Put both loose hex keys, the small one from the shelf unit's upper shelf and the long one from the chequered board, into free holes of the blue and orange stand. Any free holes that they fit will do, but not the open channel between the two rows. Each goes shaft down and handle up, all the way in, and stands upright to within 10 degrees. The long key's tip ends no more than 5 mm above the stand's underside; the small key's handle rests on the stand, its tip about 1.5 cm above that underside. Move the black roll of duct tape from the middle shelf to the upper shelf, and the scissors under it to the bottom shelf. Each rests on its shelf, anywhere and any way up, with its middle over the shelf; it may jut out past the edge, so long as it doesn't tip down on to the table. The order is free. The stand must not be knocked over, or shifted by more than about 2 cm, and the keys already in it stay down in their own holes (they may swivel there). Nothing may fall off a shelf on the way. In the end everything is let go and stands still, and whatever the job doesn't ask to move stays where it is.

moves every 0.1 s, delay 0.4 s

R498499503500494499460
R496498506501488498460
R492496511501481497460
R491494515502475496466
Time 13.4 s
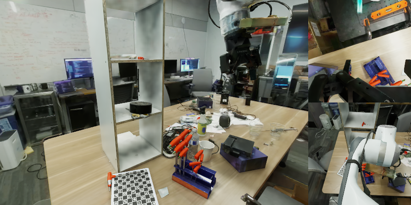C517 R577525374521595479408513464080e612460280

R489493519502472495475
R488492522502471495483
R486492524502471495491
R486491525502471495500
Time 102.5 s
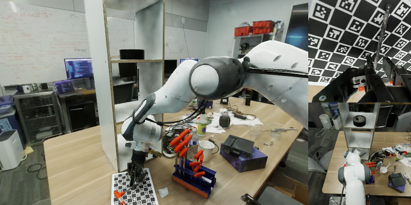C517 R474652390480589460567482428019e547515351

R501502500
R503493503
R504485506
R505477509
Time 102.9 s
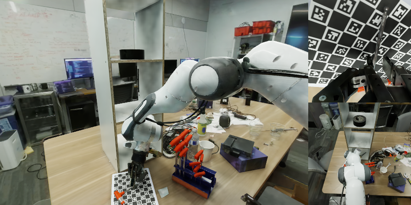C517 R475652390482589459567481428019e548515351

R504469509
R502471505
R500475501
R500481498
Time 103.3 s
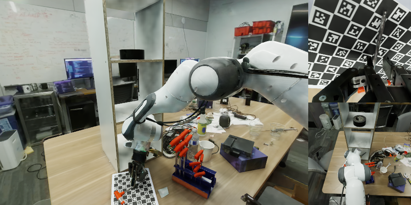C517 R476652391482590459567480428019e548515351

R500486496
R500488496
R501489496
R501491496
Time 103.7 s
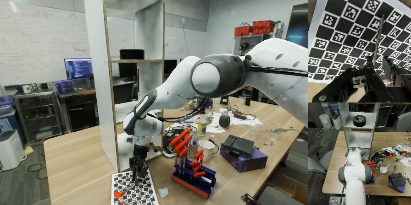C517 R476647394483590460567481428019e549513351

R501494496
R500497497
R500500498
R499501499
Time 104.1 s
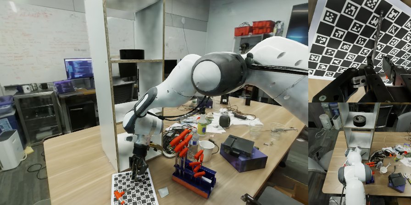C517 R476645394482590460567481428019e549511351

R498502500
R498502501
R498501502
R498501503
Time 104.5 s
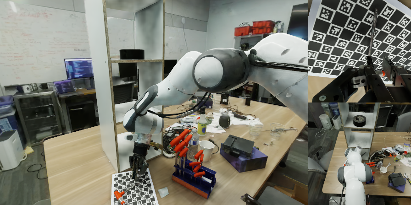C517 R477644393483590459567480428019e549510350

R498501503
R498501502
R498501502
R498501502
R498502502
R498502502
R498501501
R498501501
R498501501
R499502501
R495493494503500497511
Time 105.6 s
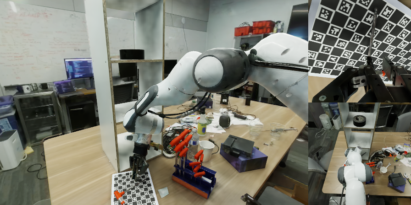C517 R477644393482590459567480428019e550509350

R490485487506500493511
R484483480513500490509
R482483475518499488500
R483485472522499487500
R488488472522499487500
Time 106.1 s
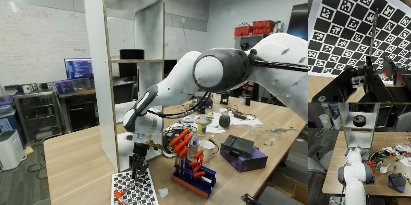C517 R476643392482590460566481428025e549509349

R497490481517499490500
R502491486514500491500
R505492492513500492500
R505492495512501492500
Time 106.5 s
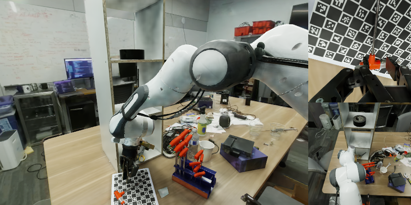C517 R467640386490596475565487425030e543505340

R504492494512500493500
R504492495509500495500
R505492495508500495500
R505492496507500495500
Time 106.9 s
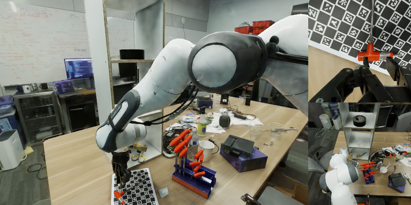C517 R463639380497599488565493425030e538503330

R505492497508500495500
R503492496508500495500
R503492495508500496500
R504493497506500496500
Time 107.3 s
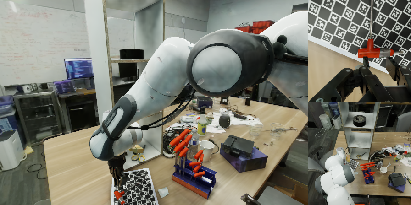C517 R461639378500600496565497424030e536502325

R506494499505500497500
R508495502503501498500
R509495503503501498500
R509495503503501498500
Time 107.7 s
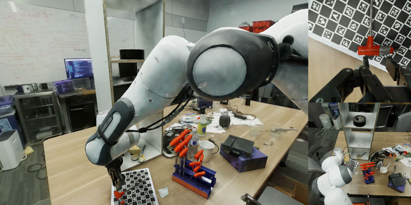C517 R459638377503600501565499424030e534502322

R508495502503500498500
R506495500
R504495498
R502496498
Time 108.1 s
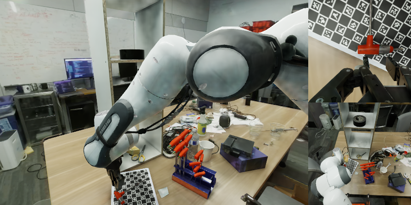C517 R459638376504600503565500424030e534502320

R502498499
hold
hold
hold
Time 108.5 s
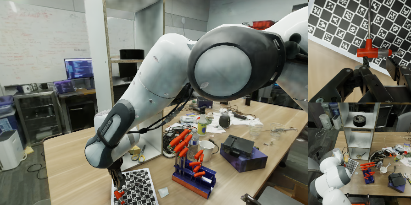C517 R461637377505600505565500424030e534501320

hold
hold
hold
hold
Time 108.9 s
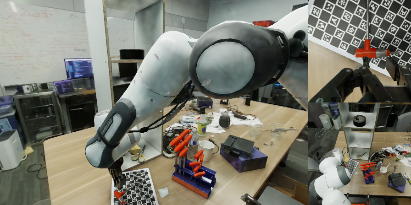C517 R462637377505600505565500424030e535500319

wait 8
R497502498499499499500e498504502
R492506492499498496500e495510502
R487512484500496490500e490520502
R484518477502495484500e484532502
R482522476505495480500e480544502
R482522482510497477500e478553502
R484518492515499477500e478560503
R486512504520502479500e480564503
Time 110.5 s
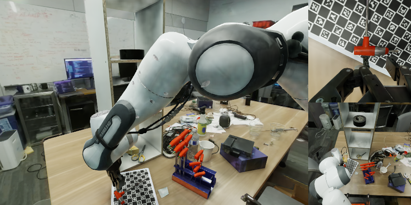C517 R460637374510599506568498427030e534502319

R488506514522504482500e483563503
R491500520523506485500e486560502
R493498522520507489500e490553502
R496498518515507493500e493543502
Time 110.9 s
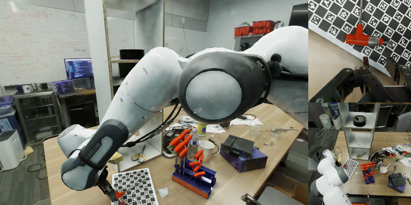C517 R457641367530594518571491430030e529512318

R498501511509506496500e496530502
R500502506504505498500
R501502502502504498500
R503502500501503498500
